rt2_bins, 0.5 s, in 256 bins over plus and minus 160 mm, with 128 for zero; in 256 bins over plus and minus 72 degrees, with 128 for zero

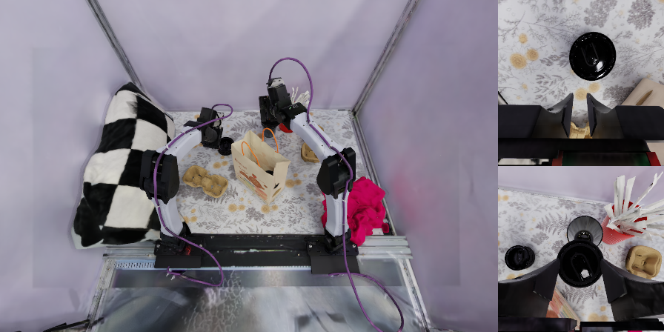R 515 -78 234, 80 13 -58, 16 -99 1, 68. L 435 182 105, 50 -13 -86, -23 -97 1, 23. Camera -184 4 957, 51 2 -86, 1 -100 -2

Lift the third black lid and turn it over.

0 127 128 128 128 128 128 173 128 129 128 128 128 128 184
